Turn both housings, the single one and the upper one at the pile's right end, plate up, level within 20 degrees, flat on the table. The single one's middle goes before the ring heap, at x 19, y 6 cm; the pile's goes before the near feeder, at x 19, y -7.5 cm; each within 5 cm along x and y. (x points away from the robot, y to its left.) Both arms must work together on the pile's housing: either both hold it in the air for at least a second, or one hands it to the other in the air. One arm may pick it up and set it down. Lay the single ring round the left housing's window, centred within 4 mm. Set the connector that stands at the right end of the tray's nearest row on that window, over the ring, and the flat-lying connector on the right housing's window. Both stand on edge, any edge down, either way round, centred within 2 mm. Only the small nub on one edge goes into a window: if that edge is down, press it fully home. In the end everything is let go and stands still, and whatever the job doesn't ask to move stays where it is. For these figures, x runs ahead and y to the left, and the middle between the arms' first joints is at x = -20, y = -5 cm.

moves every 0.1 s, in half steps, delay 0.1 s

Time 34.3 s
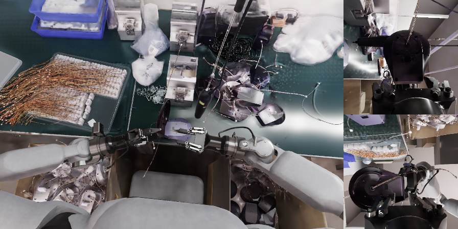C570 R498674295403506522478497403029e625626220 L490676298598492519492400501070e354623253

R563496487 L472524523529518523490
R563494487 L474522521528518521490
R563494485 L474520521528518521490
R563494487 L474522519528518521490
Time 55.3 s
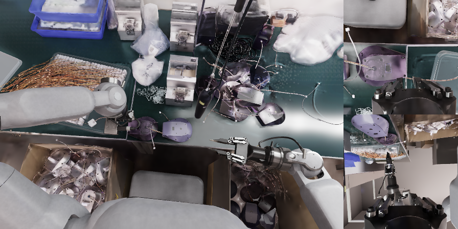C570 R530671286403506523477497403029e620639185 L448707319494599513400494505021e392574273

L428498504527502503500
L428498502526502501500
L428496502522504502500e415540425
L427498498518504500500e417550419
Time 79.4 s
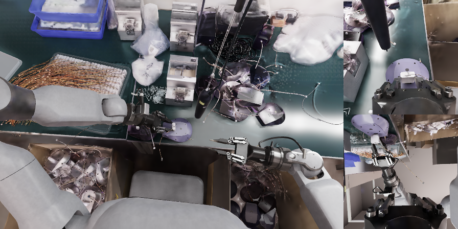C570 R530671286403506523477497403029e620639185 L501713314569573500499501400030e400586289

L496504498
L496504496
L498504498
L498504498
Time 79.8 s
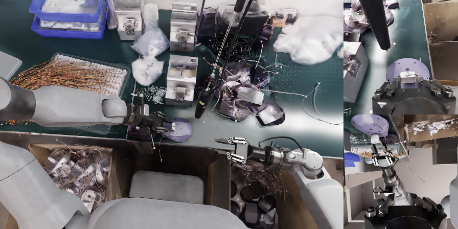C570 R530671286403506523477497403029e620639185 L501713314569572501499503400030e400586290

L498506498
L498506498
L498504498
hold
hold
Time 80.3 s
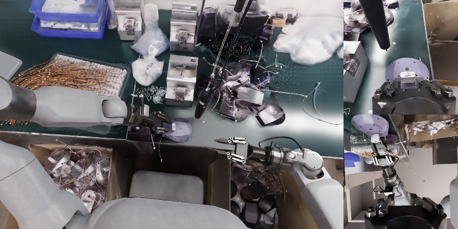C570 R530671286403506523477497403029e620639185 L501714313569572501499503400030e400586290

hold
hold
hold
L498500500
L498498500
hold
L498496500
L498496500
hold
L500498500
hold
L500500500
L500502500
L500504500
L500504500
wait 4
L500502500500500498514
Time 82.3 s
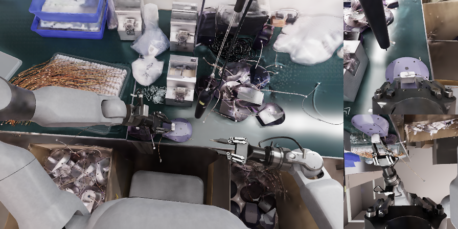C570 R530671286403506523477497403029e620639185 L501714313569572501498503400030e400586290

L500502500500500498513
L498500500500500500509
hold
hold
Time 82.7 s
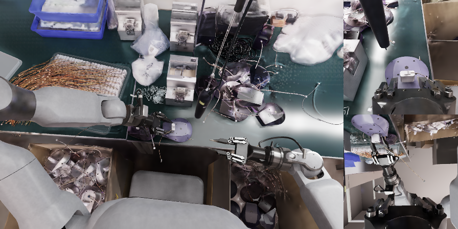C570 R530671286403506523477497403029e620639185 L500715313569572501499502400041e399587290

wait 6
L496494500
L492486501
L480464500
L472446499
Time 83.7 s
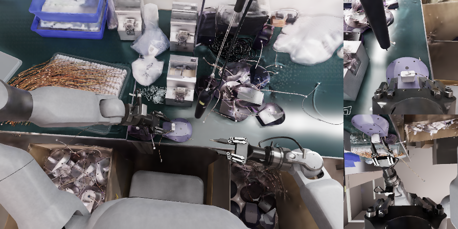C570 R530671286403506523477497403029e620639185 L499712313569572500498503400041e398585287

L466428502
L464418502
L474434505e455480441
L485454506e465494460
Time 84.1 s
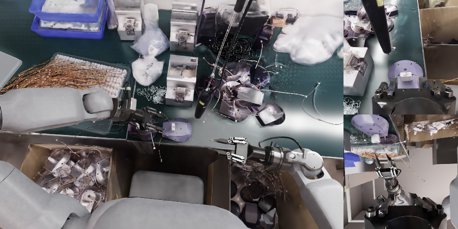C570 R530671286403506523477497403029e620639185 L492699313569572500498502400041e390578276

L494478499
L500492500
hold
hold
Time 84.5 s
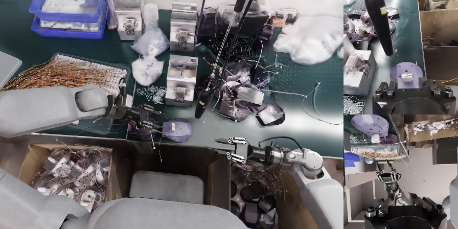C570 R530671286403506523477497403029e620639185 L491694313569572501498503400041e386578272

hold
L498500498502504502483
L494502499505510506483
L488502501509520511488
L482500504516528514500
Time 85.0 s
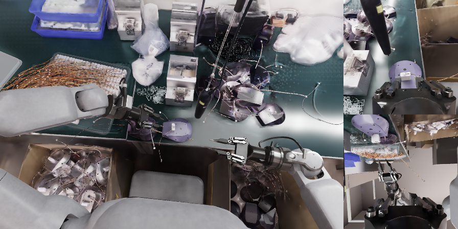C570 R530671286403506523477497403029e620639185 L490695312567574499493505400027e388577272

L481498506518530516500
L478500504518532516500
L478500504518532516500
L478500504518532518500
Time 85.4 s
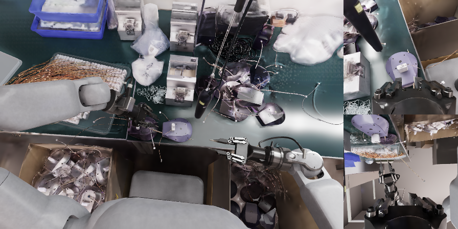C570 R530671286403506523477497403029e620639185 L485696312557582494470514406026e393573272

L480500504518532518500
L480498504518532516500e516488498
L480500502518532516500e512490497
L482500502518532516500
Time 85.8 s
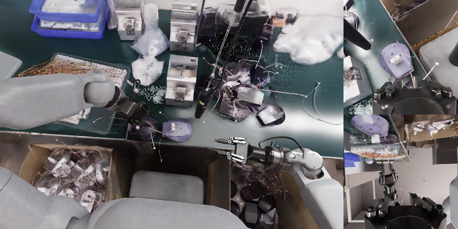C570 R530671286403506523477497403029e620639185 L480697313545589493447520418026e398569271

L480500500516534518500
L480500500516534518500
L480500502518532518500
L480500498518532516500
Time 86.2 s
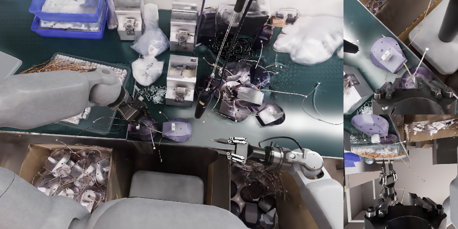C570 R530671286403506523477497403029e620639185 L475697313531595495426521436026e402566270

L481502496516534516500e511490493
L480502498516534518500e511492495
L482502498516534518500
L481502496516532516500
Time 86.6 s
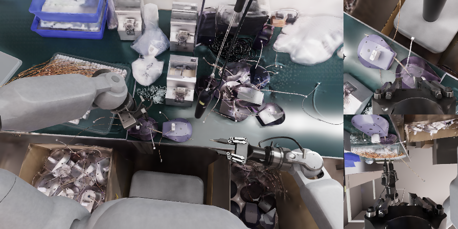C570 R530671286403506523477497403029e620639185 L470698313518598501411517458026e405563268

L481502496518532516500
L479502496518534518500
L479502496516534518500
L480504498516532516500
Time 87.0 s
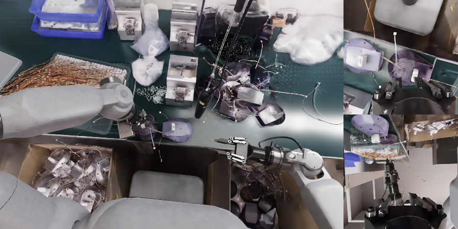C570 R530671286403506523477497403029e620639185 L466698313507599511402509482026e409560266

L482510498514530515500e506498499
L484516498512526515500e505502508
L490530501507518509500
L496540502503510506500
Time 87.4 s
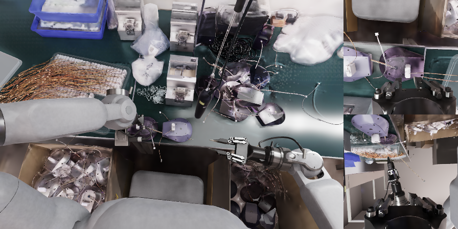C570 R530671286403506523477497403029e620639185 L462700314500598520400500501026e411559265

L496532500
L496526502e497518527
L499524506e493520525
L500522504
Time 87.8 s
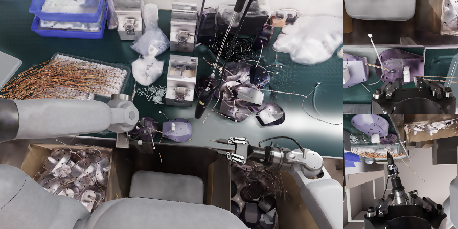C570 R530671286403506523477497403029e620639185 L461707315498598521400497505026e412562271

L500516504
L500510504
L500510504
L500512504
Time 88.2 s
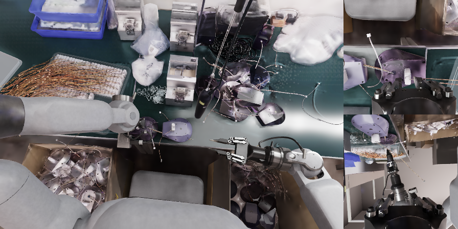C570 R530671286403506523477497403029e620639185 L462710315499598521400498505026e412564275

L498514504
L498512504e491514513
L498510504e489512511
L502504502
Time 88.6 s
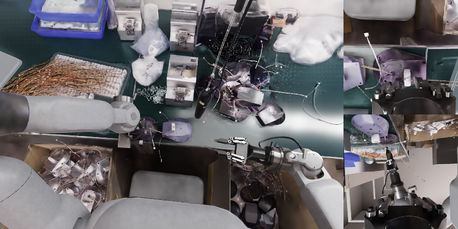C570 R530671286403506523477497403029e620639185 L461712316498598521400497505025e412566277

hold
hold
hold
L500500502502500500485
L500500502502500500485
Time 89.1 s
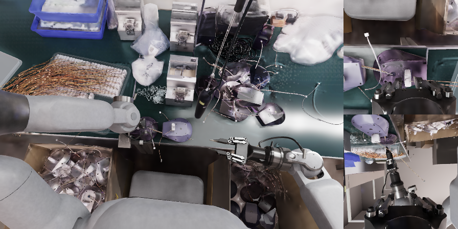C570 R530671286403506523477497403029e620639185 L462712316498598521400497505023e412567277

L500500498500500500489
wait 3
L500498500500500500507
L500496498500498502500
L500494498
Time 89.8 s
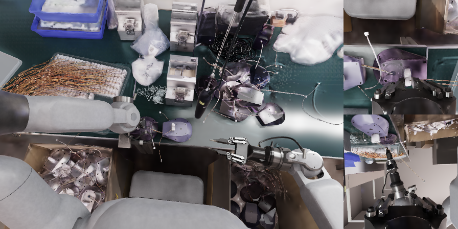C570 R530671286403506523477497403029e620639185 L461712316498598521400497504014e412567277

L500494500500496502500
L498496500
L500498504
L500498504
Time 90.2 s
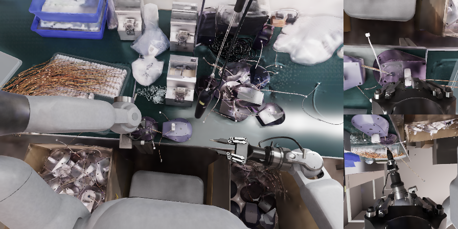C570 R530671286403506523477497403029e620639185 L461712315497598521400496502014e413566277

L500498504
L500498504
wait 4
L500500502502500500500
L500502502502502498500
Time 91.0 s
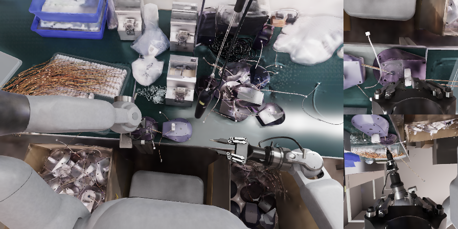C570 R530671286403506523477497403029e620639185 L461711316497598522400496502014e412566277

L500504500502504496500
L496504498502502496500
L496502498
L498502500
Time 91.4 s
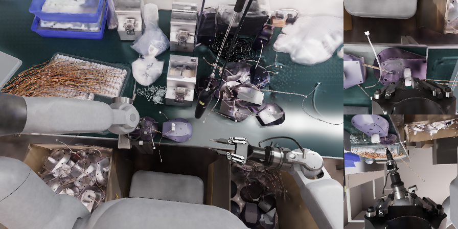C570 R530671286403506523477497403029e620639185 L461712316499597523400498504014e411566277

L500504502
L500506502
L500506500
L498504500
